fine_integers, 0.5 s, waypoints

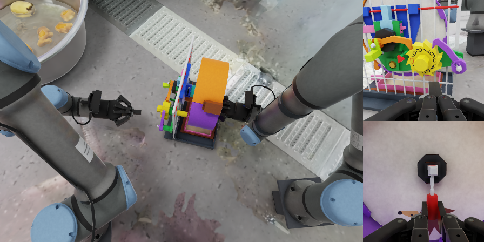R 406 -77 156, 31 95 2, 90 -29 -33, 14. L 383 203 165, -10 -99 -14, -99 11 -3, 1. Camera 43 84 973, 34 -6 -94, -8 -100 3
40595,-7707,15566,-15128,-7477,-12089,1372,38288,20313,16461,12100,-13863,10943,76

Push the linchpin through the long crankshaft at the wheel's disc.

40390,-7661,15108,-15084,-7418,-11964,27,38283,20316,16455,12101,-13864,10948,15
